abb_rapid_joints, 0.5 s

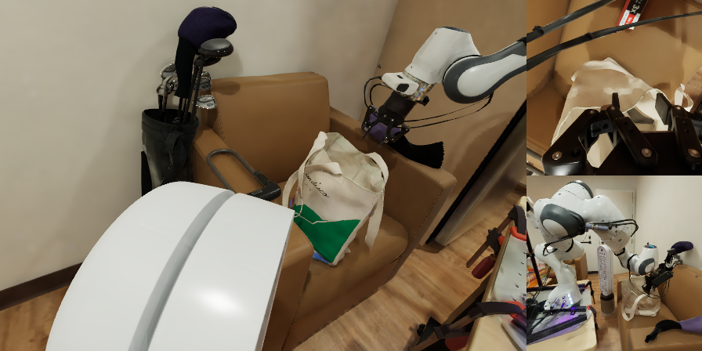R joints -82 50 58 -127 -61 150 -84, 544 -142 99, 22 15 -96, -95 -20 -25, 49. Camera 271 668 486, 54 -60 -59, -69 -71 9
MoveAbsJ [-82.1,49.5,58.2,-127.1,-60.8,150.2,-83.7], vmax, fine, tool0;
g_MoveTo 48.6;

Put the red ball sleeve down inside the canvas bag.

MoveAbsJ [-73.3,55.0,47.0,-118.2,-67.9,158.3,-73.5], vmax, fine, tool0;
g_MoveTo 48.1;
